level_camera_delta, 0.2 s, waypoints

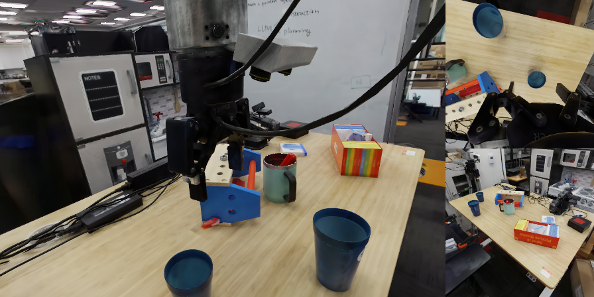R -14 164 288, 0 100 -3, -52 -2 -85, 89. Camera 386, -2 36 93, 100 6 0

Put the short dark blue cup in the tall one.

R457554498501504501500
